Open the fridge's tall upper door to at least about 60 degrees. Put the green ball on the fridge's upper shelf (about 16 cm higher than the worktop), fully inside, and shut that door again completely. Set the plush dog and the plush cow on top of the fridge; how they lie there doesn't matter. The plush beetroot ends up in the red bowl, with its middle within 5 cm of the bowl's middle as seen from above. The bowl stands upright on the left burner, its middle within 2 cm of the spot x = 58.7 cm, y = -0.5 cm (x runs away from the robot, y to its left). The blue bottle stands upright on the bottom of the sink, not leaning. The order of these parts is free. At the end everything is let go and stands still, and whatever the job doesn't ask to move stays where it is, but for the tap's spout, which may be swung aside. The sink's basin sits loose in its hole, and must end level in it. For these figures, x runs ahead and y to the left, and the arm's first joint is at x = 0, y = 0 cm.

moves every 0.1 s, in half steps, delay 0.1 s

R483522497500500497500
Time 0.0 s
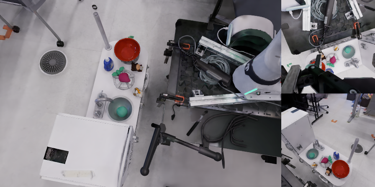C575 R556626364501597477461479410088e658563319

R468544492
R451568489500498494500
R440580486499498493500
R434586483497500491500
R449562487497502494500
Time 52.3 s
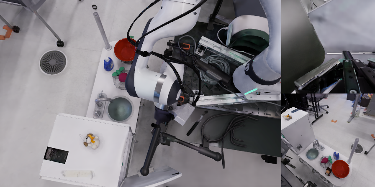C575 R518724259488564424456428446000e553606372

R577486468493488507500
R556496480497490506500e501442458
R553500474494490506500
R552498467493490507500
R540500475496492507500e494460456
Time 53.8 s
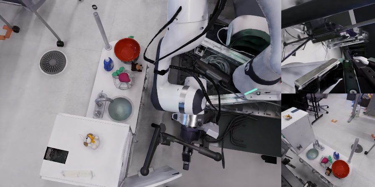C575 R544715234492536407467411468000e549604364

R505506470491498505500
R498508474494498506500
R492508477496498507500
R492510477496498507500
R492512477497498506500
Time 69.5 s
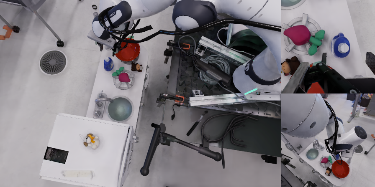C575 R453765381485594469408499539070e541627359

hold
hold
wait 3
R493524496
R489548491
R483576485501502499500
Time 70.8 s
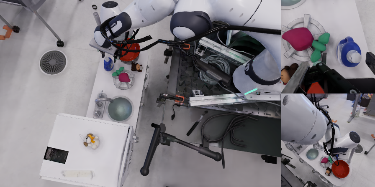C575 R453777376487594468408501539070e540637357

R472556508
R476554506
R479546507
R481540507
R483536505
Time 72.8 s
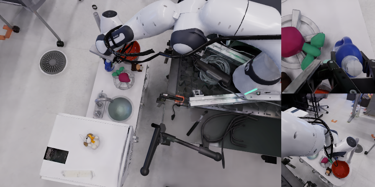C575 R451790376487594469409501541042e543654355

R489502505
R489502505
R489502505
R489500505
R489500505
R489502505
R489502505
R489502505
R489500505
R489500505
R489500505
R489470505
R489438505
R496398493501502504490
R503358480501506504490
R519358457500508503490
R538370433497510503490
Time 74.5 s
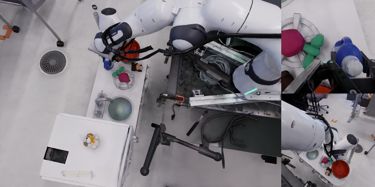C575 R450783375486594470410500543042e541646355

R557392418497512503490
R555422433500508503490
R562438432501508501490
R564446431500508503490
R564448422501510504490
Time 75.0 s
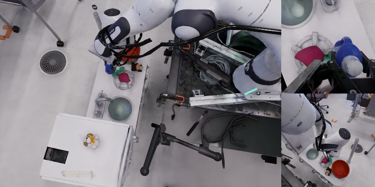C575 R456772364485594469413503550042e539626352

R550450439501506504490
R550454436503506506490
R550458433503508506490
R556462425503510506490
R547462442503506503490
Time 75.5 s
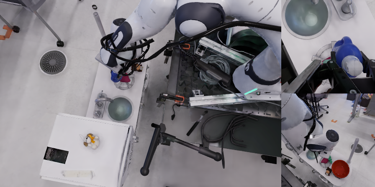C575 R465771351484594469418505556042e539618349

R545466440503508503490
R544470439504510502490
R546476429506512503490
R538474444506508503490
R535480441506508503490
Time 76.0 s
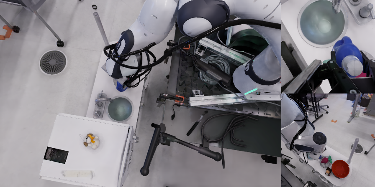C575 R473773338483594469423507563042e539616347

R531486440506508503490
R531494431506510503490
R525494445506508503490
R517506445507510502490
R507516444508512503490
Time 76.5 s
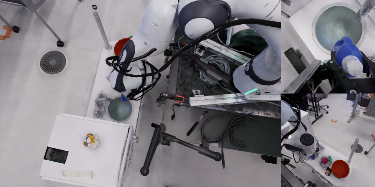C575 R479776325483594470428509569042e538617345

R500526436508514503490e490546487
R493518449507512504490
R477528456508514506490
R463532467510516507490
R454534472510518507490
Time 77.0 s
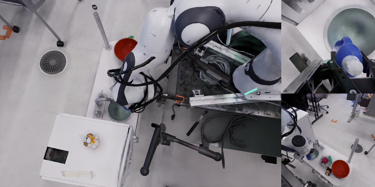C575 R482782313482594472434509574042e537625343

R455532473510516507490
R461522479510514507490
R462514486510512507490
R462508495508510509490
R462504501508510509490
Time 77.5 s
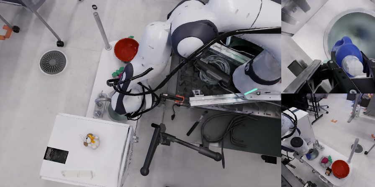C575 R478790308479595476439507579042e536635339

R465506503507508507490e499524484
R470506504508508506490e499522482
R470504504508506506490
R469500502508504506490
R472496502508502506490
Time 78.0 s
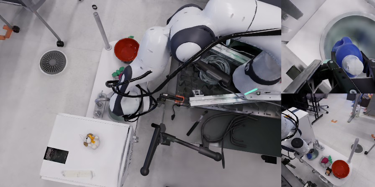C575 R476793308476594477443506582042e536640337

R476490504508502506490
R479486504508502506490
R480482505507502504490
R482480504507500504490
R482478504507500504490
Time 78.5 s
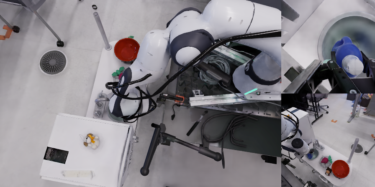C575 R474795308475594478444505583042e536642336

R484480501507500504490
R492482500506498503490
R496486498
R499492501
R501494504
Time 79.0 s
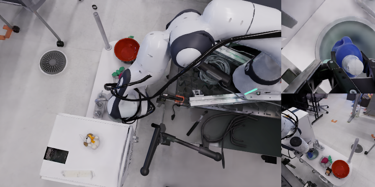C575 R472793308473595481445501583042e536642334

R501496504
R504498504
R506500503
R506500503
R506500500
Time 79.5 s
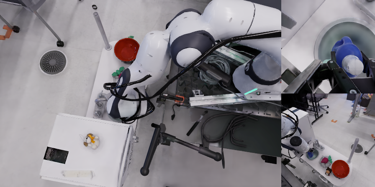C575 R472793308473595481444500583042e535641334

R504500499
R506500497
R504498496
R503498497
hold
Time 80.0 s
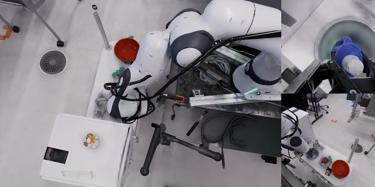C575 R472793308474595482444501583042e535641334

hold
hold
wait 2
R492520500497504500490
R484536501
R482540501499506501490
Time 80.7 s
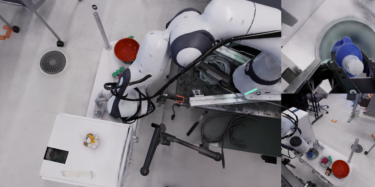C575 R473793308474595481444501583042e535641334

R476546501501508501490
R476548495503510503490
R475552494503510503490e508560462
R478550494501510504490
R479544495501506504490
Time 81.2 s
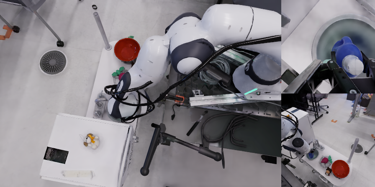C575 R471797309474595481446502584042e536644331

R480542500501506504490e508550473
R479540501503506503490
R479538498503506503490
R479538495504504504490e511548465
R482534492503504506490e509544478
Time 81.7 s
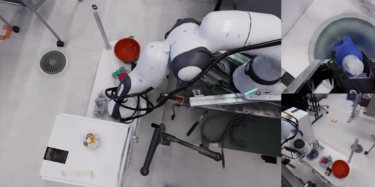C575 R470801309474595481448502585042e536647327

R486530494501506504490
R487526501501504504490
R486522502
R487522501
R489522500
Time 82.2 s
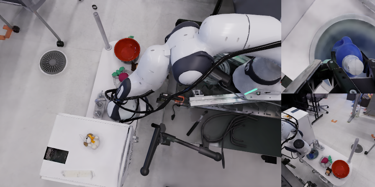C575 R470802308473595482449502586042e537649325

R489520500
R487512501
R490506501
R496504501
hold
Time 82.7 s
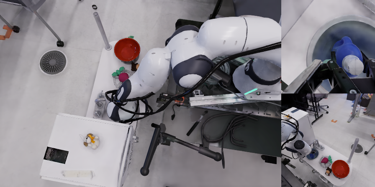C575 R468805308472594482449501586042e537652324

hold
R504498502
R504498502
R504498502501500499519
R504500502501500499519
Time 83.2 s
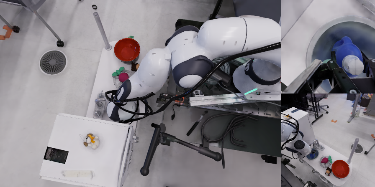C575 R468805308471594482449501586042e537653324

R504500502501500499519
R503498500500502500511
R499494499
R496492501e497492500
R496492501
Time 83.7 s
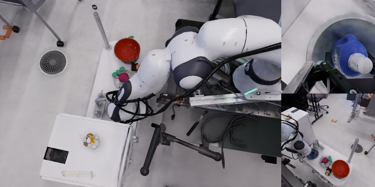C575 R469806308472594483449501586060e538653324

R494492500
R494492500
R496494498
R500494497
R500496497
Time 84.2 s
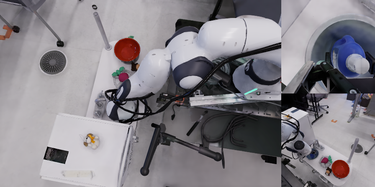C575 R468805309471594483450500587060e538653324

hold
hold
hold
hold
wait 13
R500498500499500499460
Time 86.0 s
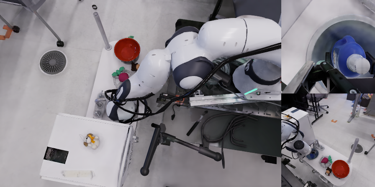C575 R468805308471594483449500586060e537653323

R500500500499500499460
R501500499499500499460
R500500497499502499460
R500500497499502499460
R500502497499502499460
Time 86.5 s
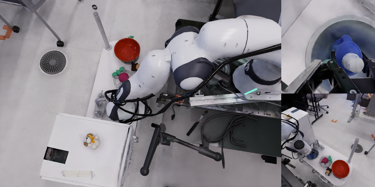C575 R468805309472594483449500586042e537652323

R500502497500500500460
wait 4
R498500504
R498498510
R498498516
R497500520
R497502520
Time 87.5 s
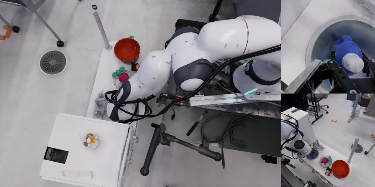C575 R468805309472595483450501586042e537652322

R497506517
R497504514
R497504511
R497504511
R497504511
R497504511
R497504511
R498504510
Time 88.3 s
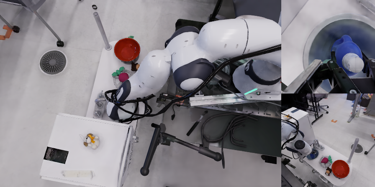C575 R468805310472595483449501586042e537652323

R500504508
R500504506
R501504504
R500504503
R501504501
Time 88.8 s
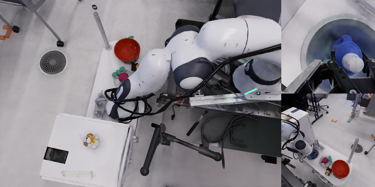C575 R468805311472594483449501586042e537652323

R501504501
R501504501
R501504501500500500519
R501504501500500500519
R501504501500500500519
R499502499500500500512
R494498494
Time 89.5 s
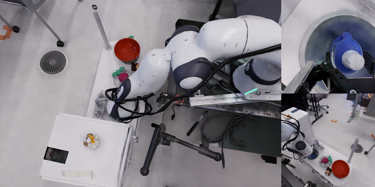C575 R469806312473595483449501586059e537652324

R490494493
R490494493
R490494493
R493494493
R496496493
